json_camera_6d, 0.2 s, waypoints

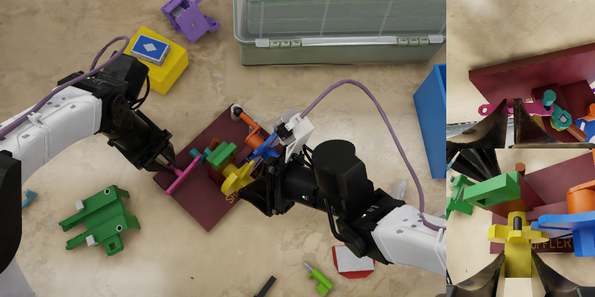R 44 64 809, -78 -23 57, 62 -39 68, 28. L -94 31 856, 35 37 86, 67 -74 4, 10. Camera 849, -1 -37 -93
{"right": {"position": [0.044, 0.064, 0.809], "rotation": [-0.068, -0.889, -0.454, 0.617, -0.395, 0.681], "gripper": 0.028}, "left": {"position": [-0.094, 0.031, 0.856], "rotation": [-0.655, -0.564, 0.504, 0.671, -0.740, 0.044], "gripper": 0.010}}

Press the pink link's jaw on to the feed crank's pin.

{"right": {"position": [0.044, 0.064, 0.809], "rotation": [-0.069, -0.888, -0.455, 0.617, -0.396, 0.680], "gripper": 0.000}, "left": {"position": [-0.091, 0.031, 0.857], "rotation": [-0.647, -0.564, 0.513, 0.672, -0.740, 0.035], "gripper": 0.000}}
